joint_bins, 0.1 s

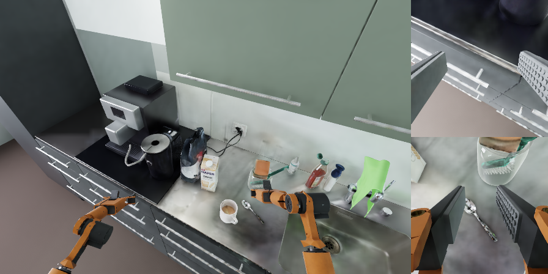R joints 110 -97 -92 -92 -7 74 1, 534 -227 358, 62 0 -79, 1 -100 0, 34. L joints -81 -90 104 -101 16 46 -21, 558 381 283, 74 -1 -68, 1 -100 2, 73. Torso joints 240. Base. Camera 55 0 1098, 75 1 -66, 1 -100 0

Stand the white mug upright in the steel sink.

136 125 124 131 125 145 133 132 128 128 128 128 128 128 128 255 128 128 128 128
